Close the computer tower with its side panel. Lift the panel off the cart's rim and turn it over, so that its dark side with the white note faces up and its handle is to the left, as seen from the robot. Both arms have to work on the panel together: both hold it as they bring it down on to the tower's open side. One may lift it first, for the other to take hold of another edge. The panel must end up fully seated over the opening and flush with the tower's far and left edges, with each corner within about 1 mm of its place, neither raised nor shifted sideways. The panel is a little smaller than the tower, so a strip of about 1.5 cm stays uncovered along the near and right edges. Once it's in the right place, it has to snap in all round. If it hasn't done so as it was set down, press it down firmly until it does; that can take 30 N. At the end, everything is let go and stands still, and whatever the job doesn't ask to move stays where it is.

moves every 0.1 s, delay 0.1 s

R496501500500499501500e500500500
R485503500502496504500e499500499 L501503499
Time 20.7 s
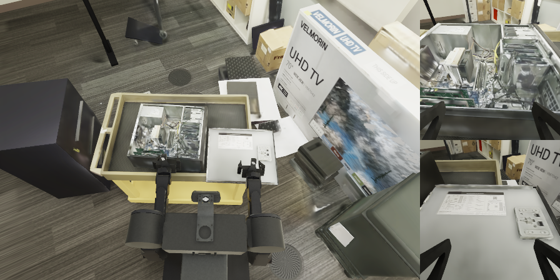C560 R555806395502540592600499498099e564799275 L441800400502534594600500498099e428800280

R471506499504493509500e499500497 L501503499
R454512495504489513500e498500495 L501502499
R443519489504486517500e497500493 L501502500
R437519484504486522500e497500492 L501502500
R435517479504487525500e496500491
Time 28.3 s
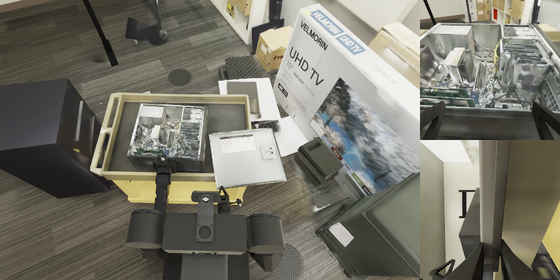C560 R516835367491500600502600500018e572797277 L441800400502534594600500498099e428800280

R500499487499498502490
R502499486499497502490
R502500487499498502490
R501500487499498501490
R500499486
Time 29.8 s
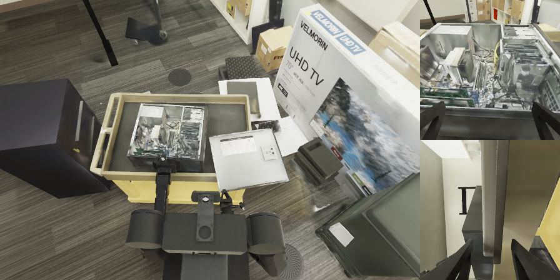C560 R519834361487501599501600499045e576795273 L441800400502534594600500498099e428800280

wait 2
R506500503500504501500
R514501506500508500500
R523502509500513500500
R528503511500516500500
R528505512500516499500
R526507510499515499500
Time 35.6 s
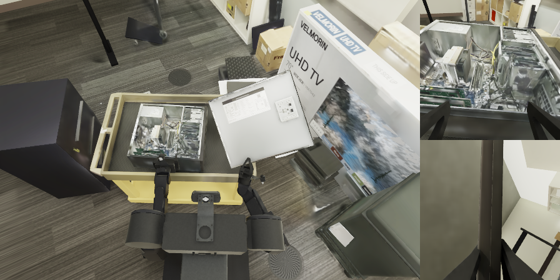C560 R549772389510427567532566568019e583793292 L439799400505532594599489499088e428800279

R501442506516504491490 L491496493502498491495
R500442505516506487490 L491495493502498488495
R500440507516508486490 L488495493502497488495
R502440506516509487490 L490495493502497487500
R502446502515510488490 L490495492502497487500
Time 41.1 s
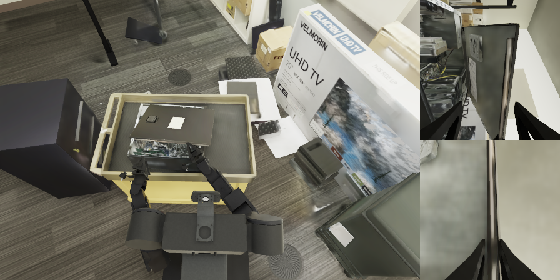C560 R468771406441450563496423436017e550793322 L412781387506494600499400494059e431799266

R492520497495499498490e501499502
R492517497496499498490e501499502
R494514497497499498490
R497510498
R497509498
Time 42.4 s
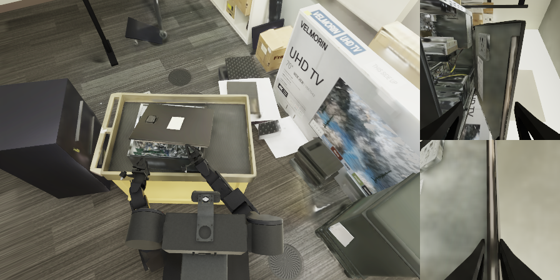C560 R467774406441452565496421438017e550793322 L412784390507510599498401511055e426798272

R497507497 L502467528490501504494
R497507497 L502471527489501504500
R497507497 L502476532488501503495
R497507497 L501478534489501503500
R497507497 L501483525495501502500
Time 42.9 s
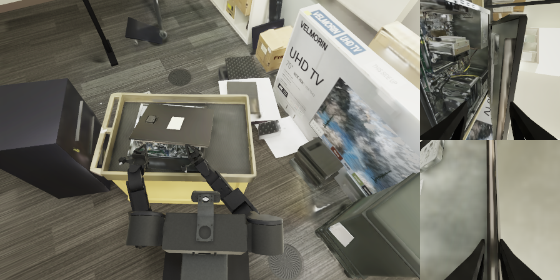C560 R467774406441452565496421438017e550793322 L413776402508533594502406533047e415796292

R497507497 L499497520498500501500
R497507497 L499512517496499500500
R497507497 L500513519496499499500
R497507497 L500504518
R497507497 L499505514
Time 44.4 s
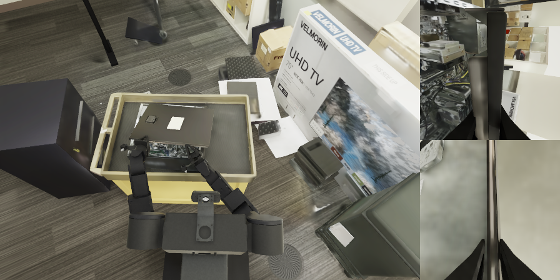C560 R467774406441452565496421438017e550793322 L413776416507539592505408538017e411792309

R497507497 L503501503500500499484
R497506497 L503501503500500499484
R497506497 L503501503
R497506497 L503501503
R497506497 L503501503
R497506497 L503501503
R497506497 L503501503
R497506497 L503501503
R497506497 L503501503
R498506497 L503501503
R498506497 L503501503
R497506498 L503501503
R497506498499499499528 L503501503
R497506497499499499528 L503501503
R498506498499499499524 L503501503
R501497498500500501505 L503501503
R501496499 L503501503
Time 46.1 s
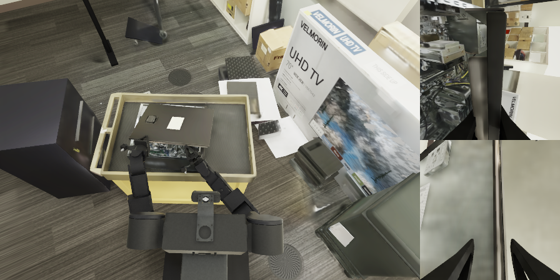C560 R466777406440454566495420440043e550793322 L413776416507539592505408538018e411792309

R501496498 L503501503
R501497498 L503501503
R505493501496501502500 L503501503
R509491505490502502500 L503501503
R513487503487504503500 L503501503
R515487502486505504500 L503501503
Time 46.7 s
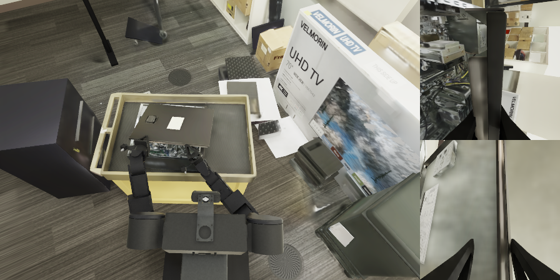C560 R467777407441462572495413450043e550794320 L413776416507539592505408538018e411792309

R517487504485506506500e507504489 L503501503
R516488506484506505500e506502495 L503501503
R515490505485505502500 L503500503
R513490503486504503500 L503500502
R510490502491503503500 L503500502
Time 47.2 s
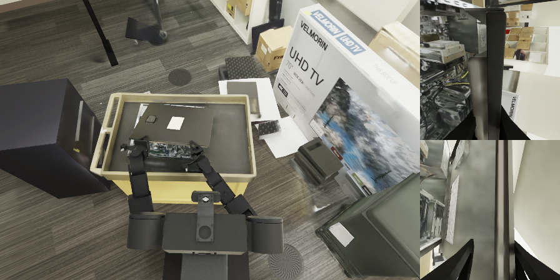C560 R474776410451487586496401484044e552796315 L413776416507539592505408539018e411792309

R507491503494503503500 L503500502
R505494503492503503500e501498506 L503500502
R505494504491503503500e501497507 L503500502
R504491503496502500500 L503500502
R506490505496502501500 L503500502
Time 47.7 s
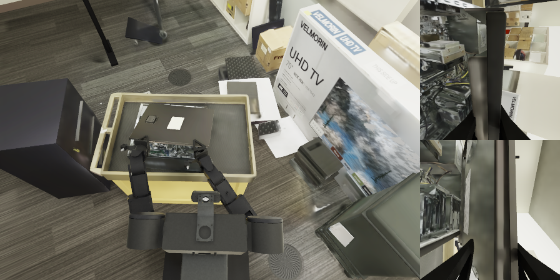C560 R477777411456499590499400499044e551796314 L413777416507539592505408539018e411792309

R506493506493503501500 L503500502
R506491506497503501500 L503500502
R502489504501501502460e504496509 L503500502
R500493503501500501460e505496509 L503500502
R500494503502500498471 L503500502
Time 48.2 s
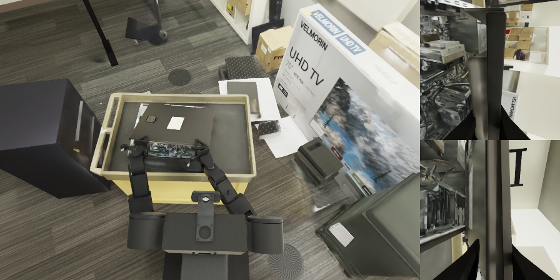C560 R479776412458504591502400506024e551796315 L413777416507539592505408539018e412792309

R500499502501500499482 L502500502
R499499502500500499482 L503500502
R500499502500500499482 L503500502
R499499501 L502500502
R500499502 L503500502
R500499502 L503500502
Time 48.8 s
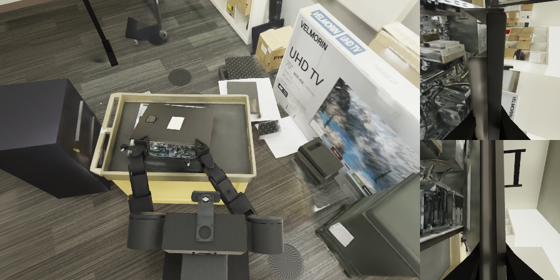C560 R479775412458504591502400505019e552795316 L413777417507539592505408539018e412792308

L502500502
L503500502
L503500502
L502500502
L502500502
L502500502
L503500502
R500498500504500499490 L502500502
R499497499508500499490 L503500501502500499490
R500496498512500498490 L503500500504500499490
R500497496513500499490 L502501498505500498490
R499497494516500499490 L502501497506500498490
R498494492519500498490e511497504 L500498497508500498490
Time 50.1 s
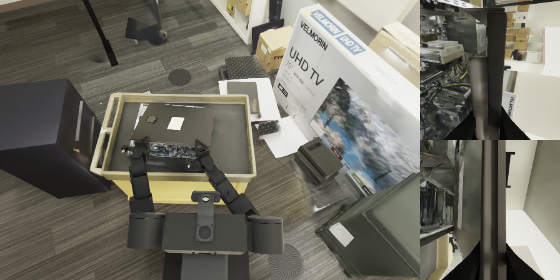C560 R480776411458491591498401490021e555795316 L413778416507535593504406535017e413794306

R494494494516499499480e507496508 L497499498509500498490
R489495497513498499479 L494498499510500498490
R500500500500500500478 L500500500500500500490
R500500500500500500476 L500500500500500500484
R502490498504500503479 L502481505508502502482
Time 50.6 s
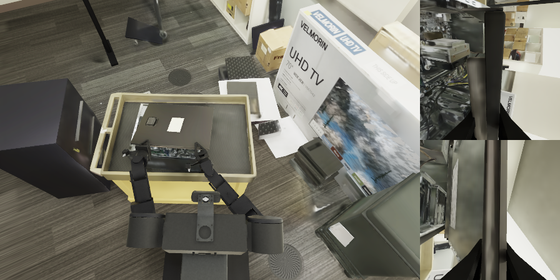C560 R479779410458481589495403477022e558795316 L413783414508534594502406533018e416796301

R503487498504500501479 L500488501505501500483
R503487498503500501479 L498489501503500500484
R502487498503500501490 L498489501503500500490
R502487498503500501490 L498489501503500500490
R502487498504500502490 L498489501503500500490
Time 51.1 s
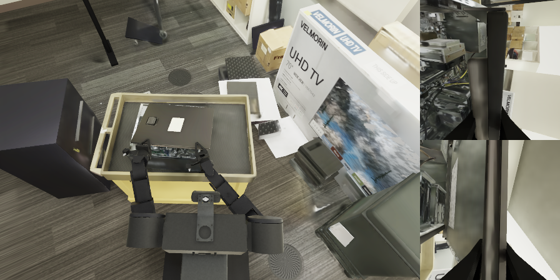C560 R480779410459481589495403477022e558795316 L413782415508531595503405531017e416796301

R502487498504500502490 L498489501503500500490
R502488498503500502490 L498489501503500500490
R501488497503500501490 L499489501503500500490
R501488497503500501490 L499489501503500501490
R501486495503499502490 L498487499503500500490
R501485492503499502490 L498486496503500500490
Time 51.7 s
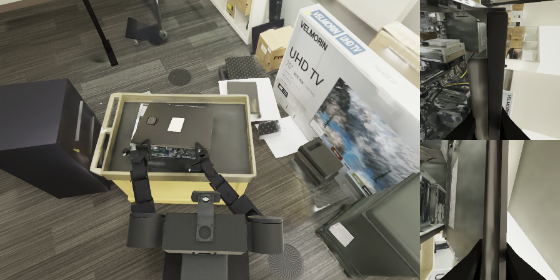C560 R480779410458481589495403477022e558795315 L414782415508531595503405531017e416796301

R501481490504500502490 L498481493504500501490
R500477488504500501490 L498477490505500501490
R498473488506499501490 L497473489507500501490
R498469489509499502490 L496468490510499501490
R497471491511499502490 L495470491512499501490
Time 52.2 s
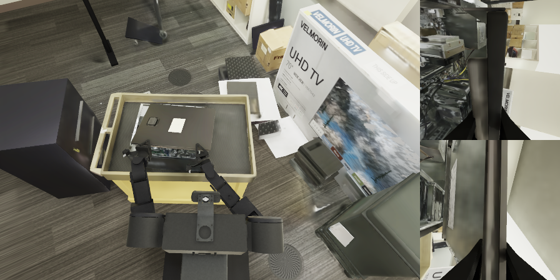C560 R481776406459479589494404474022e559795314 L415780412510530595503404529017e416796299

R497475493511499501490 L493474492512499501490
R492484496509499501490 L488484495510499500490
R487490499509499501490 L483490498509498500490
R482500509507498501490 L477501504507497500490
R478508516505498501490 L474509508505496500490
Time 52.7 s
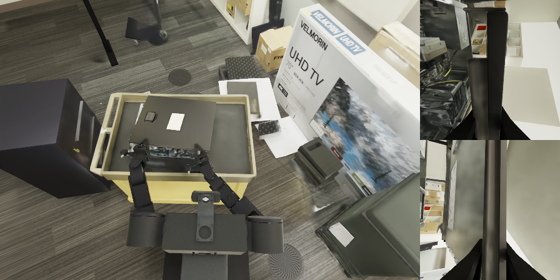C560 R479772404459466585494408461022e559795315 L413774412511515598503401515017e417797296

R482506513503498500490 L478508506503496500490
R484503511 L481505505503497500490
R486499511504499501490 L483499505504498501490
R485497512505499501490 L482497505504497500490
R486496511504499501490e490491520 L483495505504497501490
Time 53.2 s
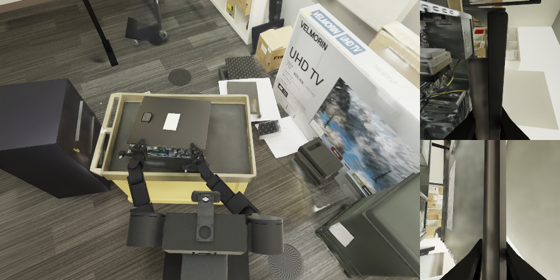C560 R473779409456464582495409458023e554793321 L406783415508513599501401513017e417797295

R489494509503499501490e494491518 L486492505505498501490
R490492508503499501490 L488490504504499501490
R491492507503499501490 L489489504504499501490
R490491507503499501490 L487488504505498502490
R489491508503499501490 L486487503505498502490
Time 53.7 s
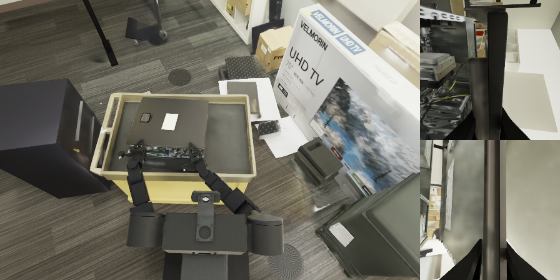C560 R470782412455463582495410457023e552791325 L404786417507512599500401512017e417797296

R489490507504499502490 L487487503505498502490
R491489506503499502490 L488485502504499502490
R492487504e496494512 L490484502504499502490
R493486503e498494511 L491482501504499502490
R494485503503499501490 L492481501504499502490
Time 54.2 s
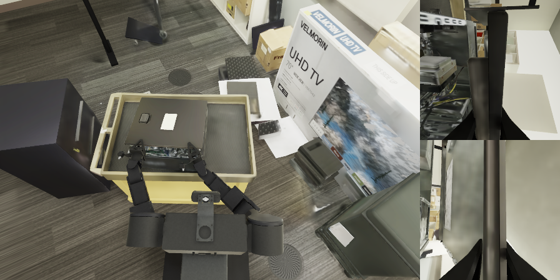C560 R469783413455463581495410456023e550790327 L402788418506511599500401511017e417797297

R495485503503499501490 L493481501504499502490
R495486503503499501490 L493481501504499502490
R496487502 L493483500504500502490
R497491501 L494487499503500502490
R498494500 L496492499
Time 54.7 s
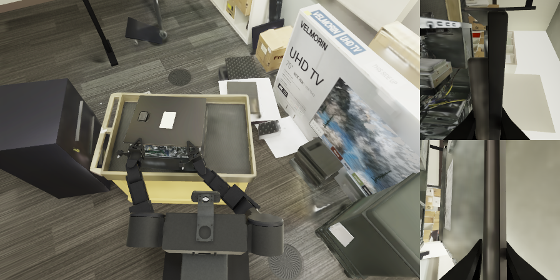C560 R468781414455461580496411454023e550789329 L401785418506509599500400509017e417797297

R499496500 L498496499
R500497500 L499498499
R500497500 L499498499
R500498500 L499498499
hold
hold
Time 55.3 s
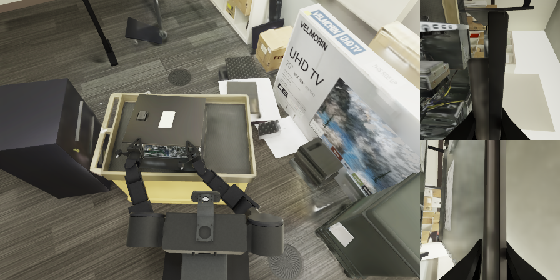C560 R467780413454461580496411454023e550789329 L401783418506508600501400508017e416796297

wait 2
R500506501 L499507500
R500512501 L499512500
R499521503498500499490 L498523499497499500490
R498528504496500498490 L497532498494498499490
R499525503494500498490 L499529498492498499490
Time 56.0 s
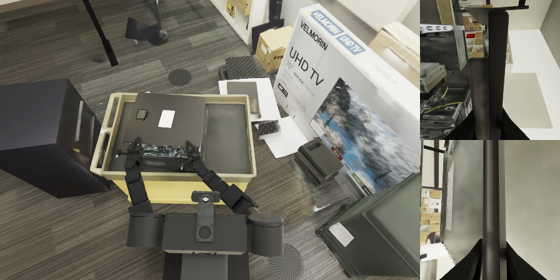C560 R467781413455458579499412452023e549789330 L400783418506504600502400504017e416796297

R500520503493500498490e503498503 L500523499491499499490
R502514501493501499490e506498502 L502516499492500500490
R503510501494500498490 L503510499493500501490
R504506500494500499490 L504505500495500501490
R505505500494500500490 L504502500495501502490
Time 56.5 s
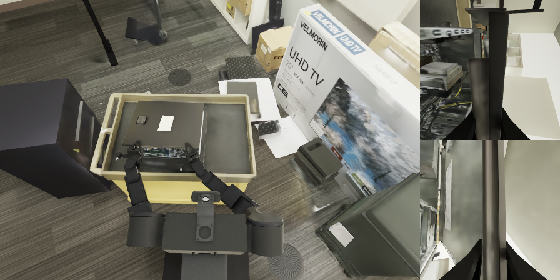C560 R465786414454466582498408461023e549789330 L399790417504515599500401515017e416796296

R507509498491501500490 L506505500497501502490
R508513497488501500490 L508507499500501502490
R510515496486501501490 L510512498501501500490
R511519495484501501481 L511518496
R511524495482501501481e512504492 L511524496499501498490
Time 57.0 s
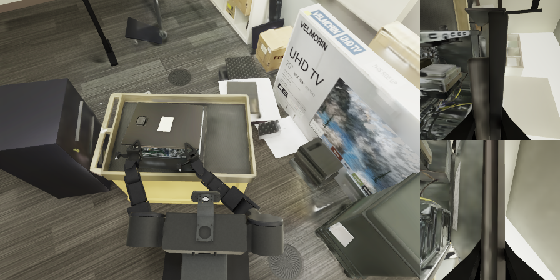C560 R465787413453479586500403476020e550790328 L398788417503514599503401514018e415796296

R510526495483501501481e511503493 L509526497499501497490
R509523495489501499490 L508527498497501497490
R508523496489501499490 L507527498496500497490
R508525495487501499490 L507526498496500497490
R508525495487501499490 L508527498496500497490
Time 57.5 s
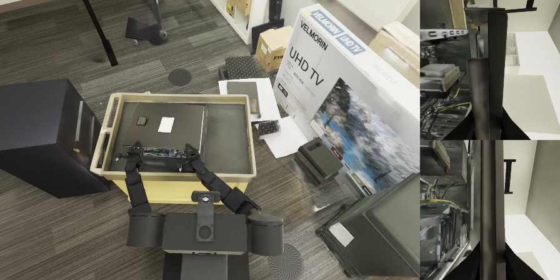C560 R466790413454495589502400495019e552790327 L399789416504510599504401510018e416797294

R508526495487501500490 L507527498497500497490
R507526495486501500490 L507528498497500497490
R507523495490501499490 L507527498496500497490
R507520496494501499490e506501496 L506524498495500497490
R507519496495501499490 L506523498495500497490
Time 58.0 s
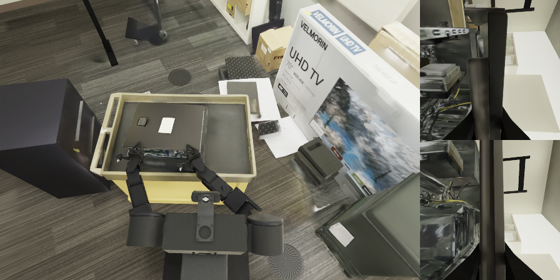C560 R466793413454506589504400509018e552790326 L399791416504508600503400507018e417797294

R506519495496501498490 L506522498495500497490
R506518495497500498490 L506522498495500497490
R505519495496500498490 L506522498495500497490
R505517496496500498490 L505518499496500498490
R503515496497500499490 L504513500497500499490
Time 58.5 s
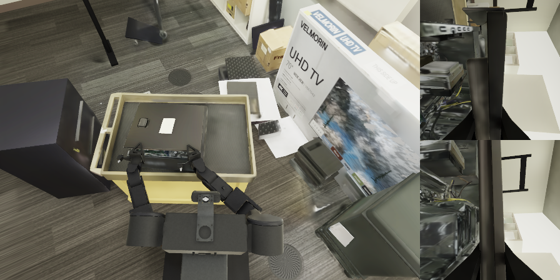C560 R467794413455507589503400509018e553790326 L400793415504509599502400509018e417797293

R502513496 L503511500
R503513497 L503511500
R502512497 L503510500
R502512497 L503510500
R502512499 L502510502
R501512500 L502510504
R501512501 L501510505
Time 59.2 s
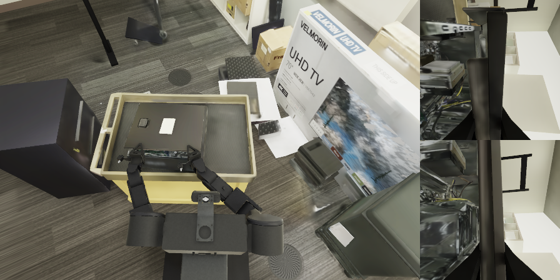C560 R467794413455507589504401510018e553790326 L400794415505510599502400509018e418797293

R500511502 L501509506
R501510501497501499523 L501507506498500499523
R501509501498501499524 L501506506498500499523
R501508501498501499521 L501505505499500499520
R501508501 L502504503
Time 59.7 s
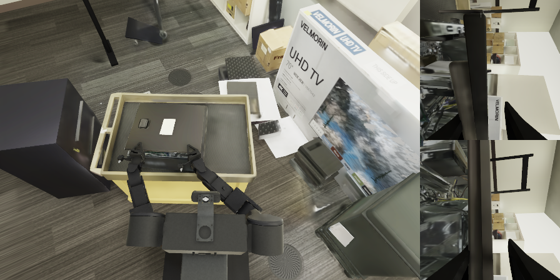C560 R467795413455508589503401510041e553790326 L400795416505510599501401510039e418797294

R501508501 L502504503
R501507501 L503504503
R500506501 L502503502
R500508501491501500500 L503506502492501500500
R500511502484500501500 L502508503485501501500
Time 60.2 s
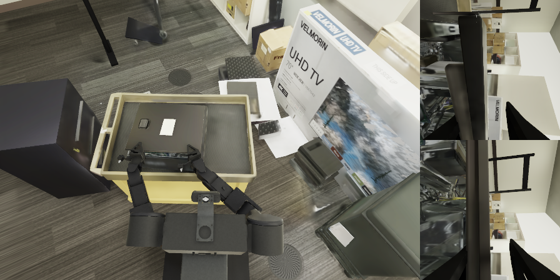C560 R467798413455512589502401515041e553790326 L400798416504515599500401515039e417797295

R500505502485500502500 L502500504485501503500
R498497502486500502500 L500492505486501504500
R497498500486500502500e499494511 L501494503487502503500
R497499498486499502500e500494511 L501497500487502503500
R498497493494498500500 L501494494494501502500
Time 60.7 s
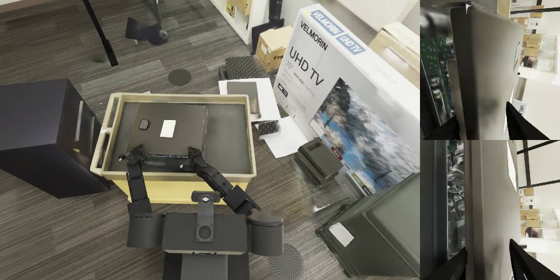C560 R467806412456541580505412548041e551790327 L400806416504549587501413549040e412795300

R499494490 L501490490
R498496484 L499492484
R499501480 L499497480
R499501480 L497498480
R499499481 L496496481
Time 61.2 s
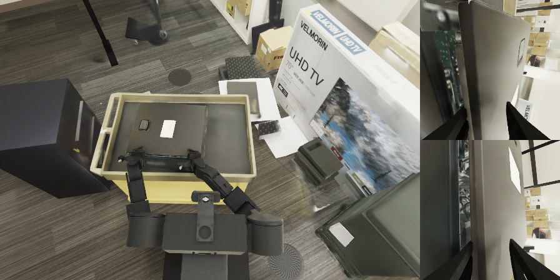C560 R467805407456541579507413549041e552791325 L401805411504549587503413549040e411794297

R500494480e510502495 L497491480
R500492480e510501496 L496488480
R500493485 L497489485
R500486491 L496485490
R501480493 L496478493
